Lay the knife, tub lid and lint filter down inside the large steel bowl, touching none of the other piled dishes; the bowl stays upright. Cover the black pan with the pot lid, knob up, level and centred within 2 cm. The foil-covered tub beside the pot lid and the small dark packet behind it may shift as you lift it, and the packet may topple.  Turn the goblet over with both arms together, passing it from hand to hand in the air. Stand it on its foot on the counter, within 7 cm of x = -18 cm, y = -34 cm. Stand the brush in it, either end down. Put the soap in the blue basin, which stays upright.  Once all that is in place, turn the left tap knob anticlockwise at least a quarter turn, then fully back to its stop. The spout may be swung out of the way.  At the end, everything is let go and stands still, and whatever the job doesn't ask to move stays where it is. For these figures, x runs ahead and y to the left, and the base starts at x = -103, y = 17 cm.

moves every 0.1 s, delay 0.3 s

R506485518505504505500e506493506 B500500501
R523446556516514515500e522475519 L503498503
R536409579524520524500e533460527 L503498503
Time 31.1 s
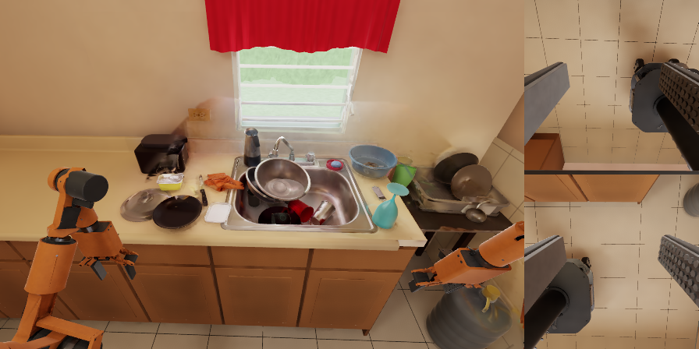C537 R602648332497597525600503498073e627635285 L404661348502600497600498500073e398633298 E500536

R534416561521516521500e528465521 L502499503
R519459525510507510500e514484508 L502499503
R506492504 L502499502
R502500499
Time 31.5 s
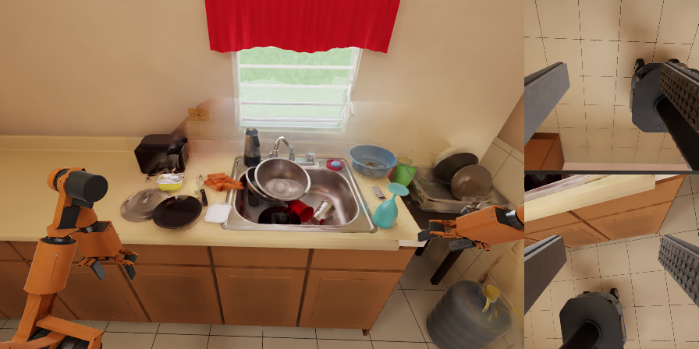C537 R611623354483585549594529484073e633627291 L404661348502600497600498501073e398633298 E500536

R503500499
R503500500
R503501500
R501501499
R501500499
B505498500
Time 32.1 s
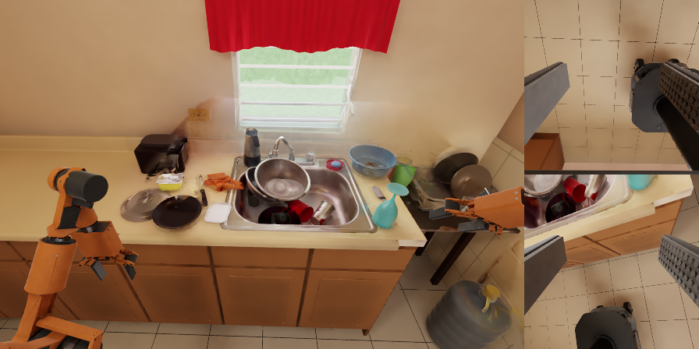C537 R614617358480581555592535482073e637623293 L404661348502600497600498500073e398633298 E500536

B509496500
B513494499
B517493499
B518492499
B518492500
B518491500
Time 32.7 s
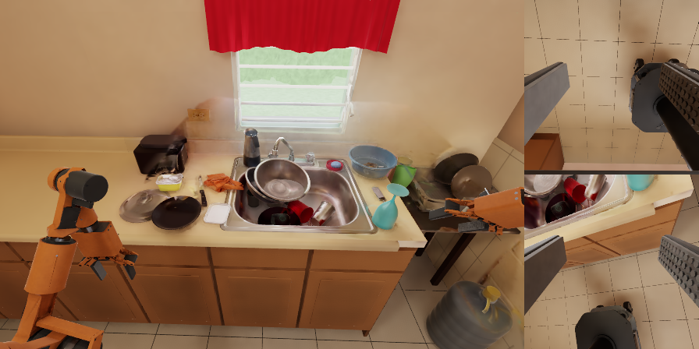C537 R614617358480581554592535482073e637623293 L404661348502600497600498500073e398633298 E500536

B518491499
B518491499
B518491499
B518491499
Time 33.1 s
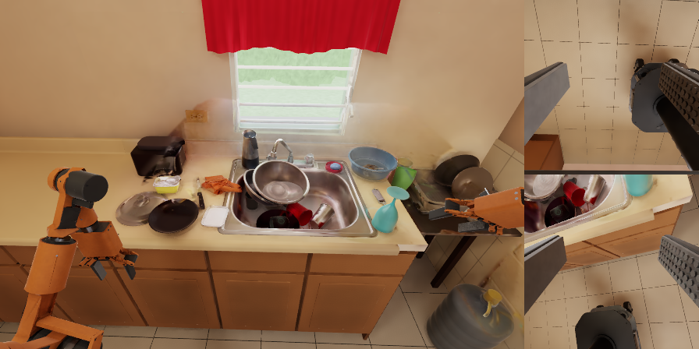C536 R612617360480581554592535482073e635623295 L402661348502600497600498501073e397633298 E500536

B518491499
B518491499
B518491499
B518491499
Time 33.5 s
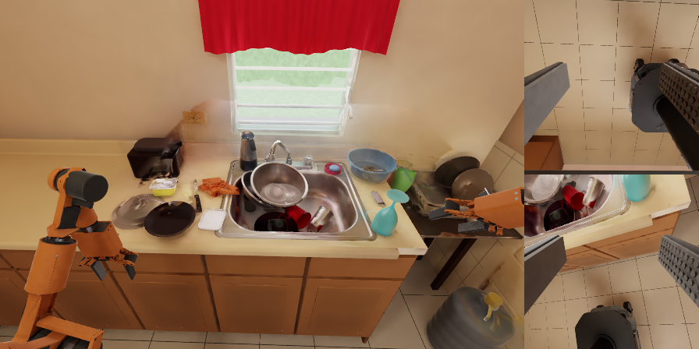C536 R610619362480581555592535481073e633625297 L400663352502600497600498500073e395636302 E500536

B518491499
B518491499
B518492499
B518492499
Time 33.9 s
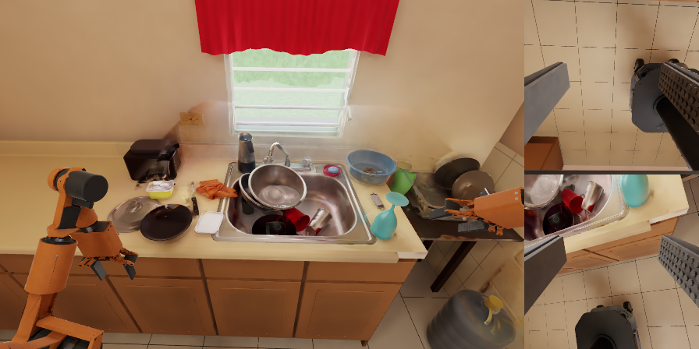C536 R613615358480581555592535482073e636621293 L403659348502600497600498500073e397631298 E500536

B519492499
B519491499
B519491499
B518491499
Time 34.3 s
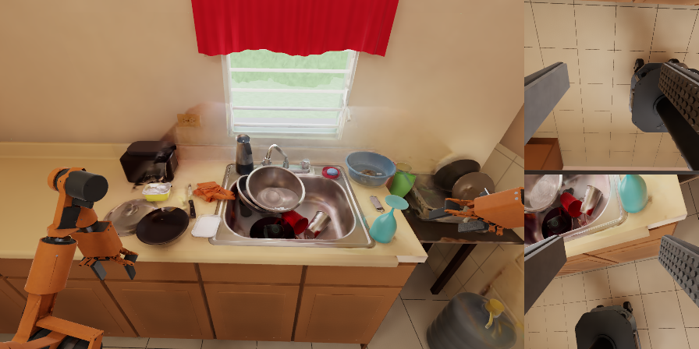C536 R611614355480581554592535482073e634620290 L401658344502600497600498501073e396630294 E500536

B518491499
B518491499
B518491499
B518491499
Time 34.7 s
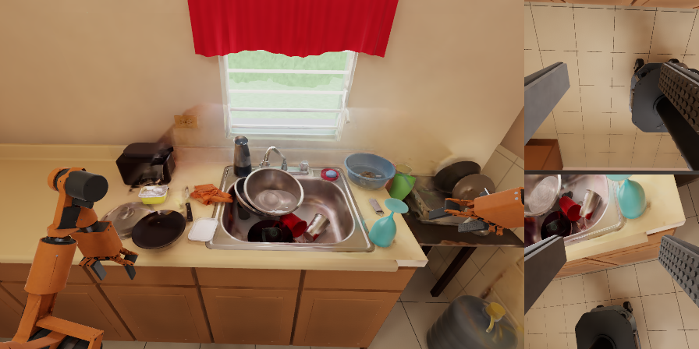C535 R614613358480581554592535482073e636619293 L404657348502600497600498500073e398629298 E500536

B518491499
B518491499
B518491499
B518491499
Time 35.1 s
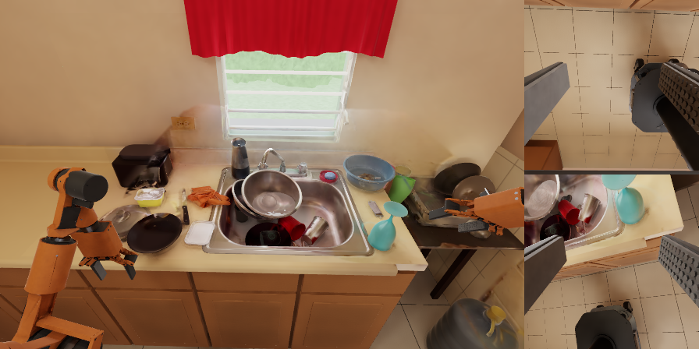C537 R614618354479581554592535483073e637624289 L404662340502600497600498502073e399635290 E500536

B518492499
B518492499
B518492499
B518491499
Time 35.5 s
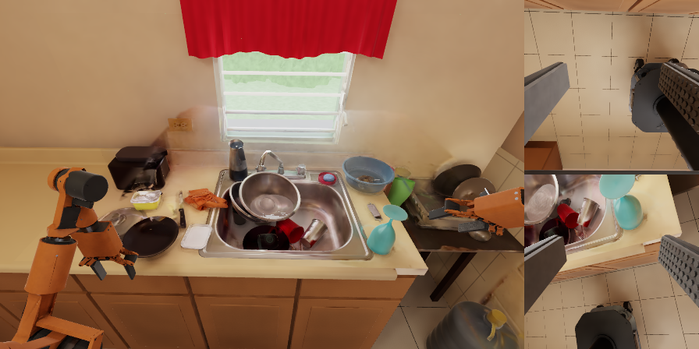C536 R609614360479581554592535483073e633620295 L399658346502600497600498502073e394631296 E500536

B518491499
B518491499
B518491499
B518491499
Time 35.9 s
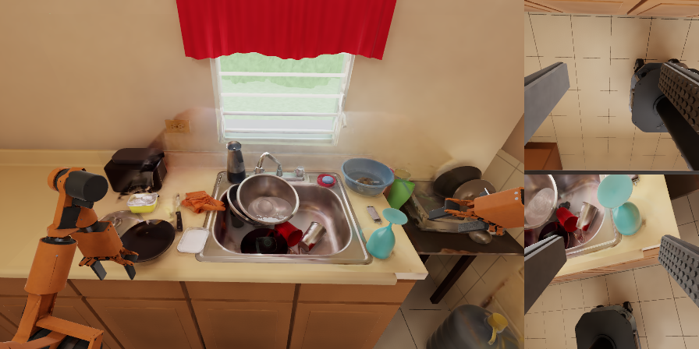C536 R614613362479581554592535483073e637620297 L404658350502600497600498501073e399630300 E500536

B518491499
B519491499
B519491499
B519491499
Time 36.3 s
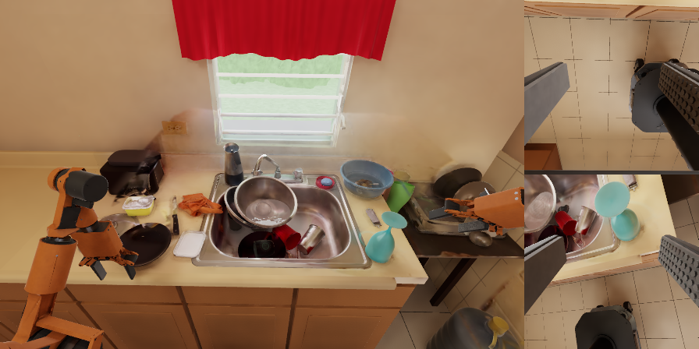C536 R611616360480581554592535482073e634622295 L401660349502600497600498501073e396632299 E500536

B518491499
B518491499
B518491499
B518492499
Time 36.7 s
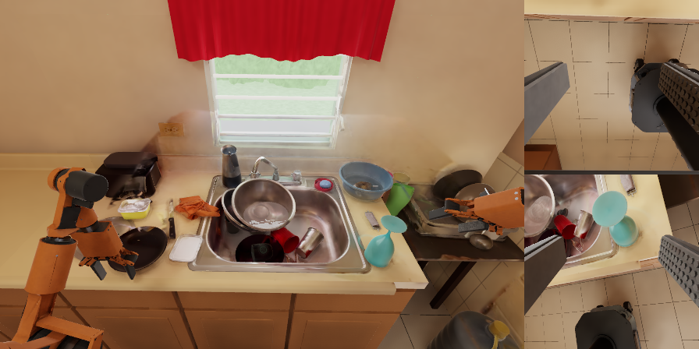C536 R610618356480581555592535482073e632624291 L400662346502600497600498500073e394635296 E500536

B518492499
B518492499
B518491499
B518491499
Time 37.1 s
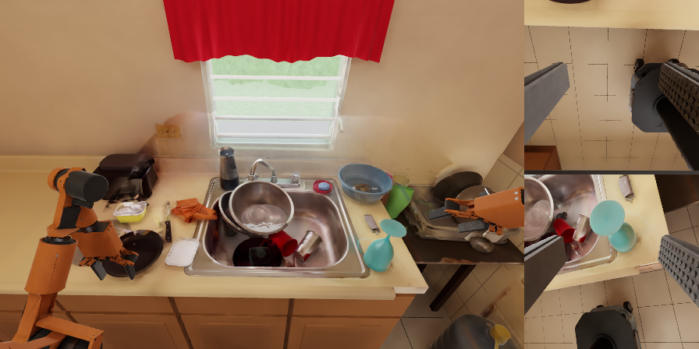C536 R612613359480581554592535482073e635619294 L402657348502600497600498501073e396630298 E500536

B518491499
B518491499
B518491499
B518491499
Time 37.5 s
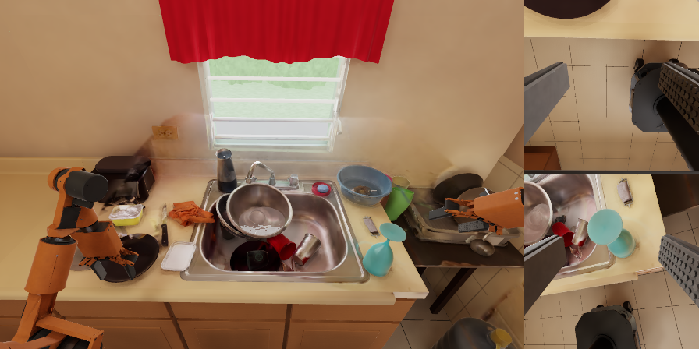C536 R611621358480581554592535483073e634627294 L401665346502600497600498501073e396638296 E500536

B518491499
B518491499
B518491499
B519491499
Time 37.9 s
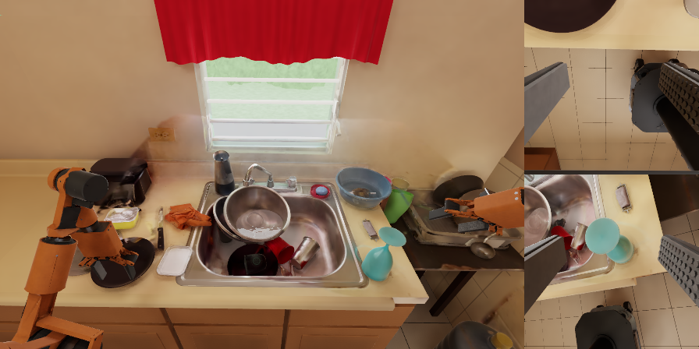C535 R610618357479581554592535483073e634624292 L401662344502600497600498501073e395634294 E500536

B519491499
B519492499
B518492499
B518492499
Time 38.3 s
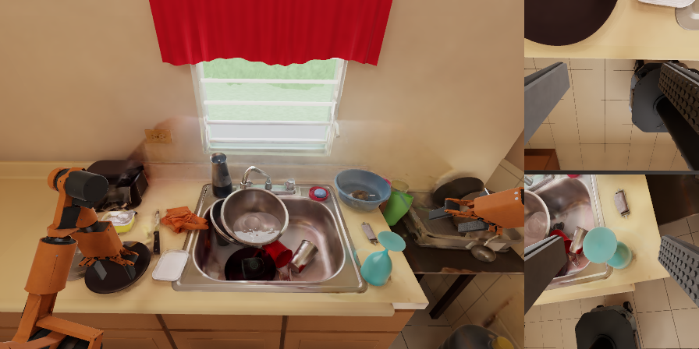C536 R612615359480581554592535483073e635622294 L402660346502600497600498501073e396632296 E500536

B518491499
B518491499
B518491499
B518491499
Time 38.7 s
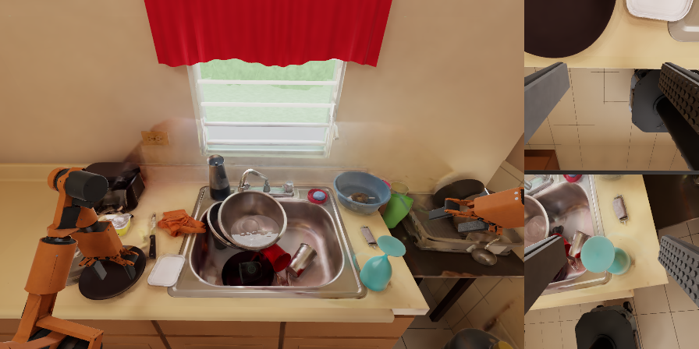C536 R617617361480581554592535482073e639623296 L407661350502600497600498501073e401633300 E500536

B518491499
B518491499
B518491499
B518491499
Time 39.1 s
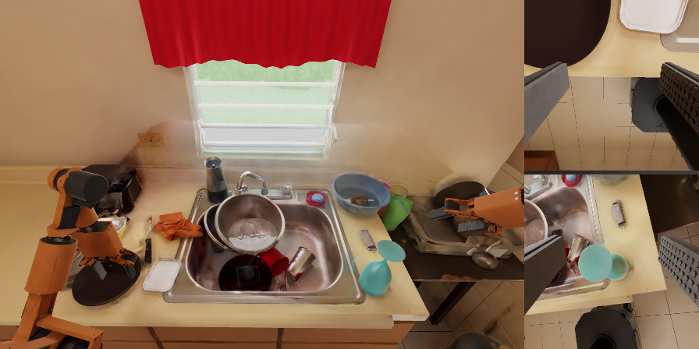C536 R614619360480581555592535481073e636625295 L404663351502600497600498500073e398635301 E500536

B518491499
B518491499
B518491499
B518492499
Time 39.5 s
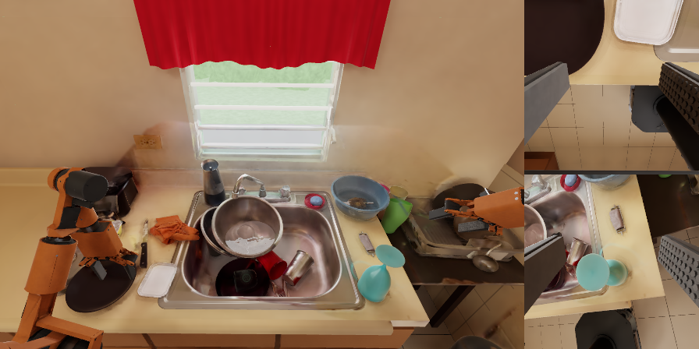C536 R612615359480581555592535481073e635621294 L402659349502600497600498500073e396631300 E500536

B518492499
B519492499
B519491499
B519491499
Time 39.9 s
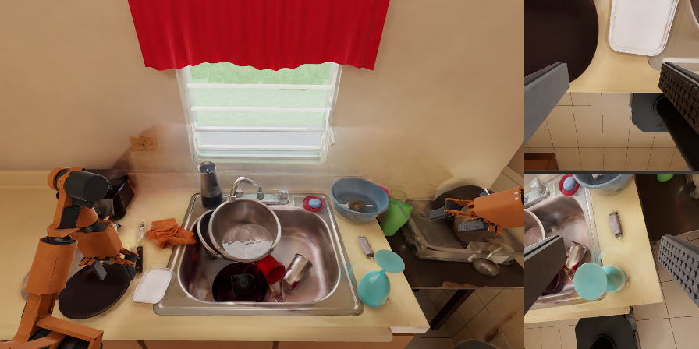C536 R613616361479581554592535483073e637622296 L403660348502600497600498502073e398632298 E500536

B518491499
B518491499
B518491499
B518491499
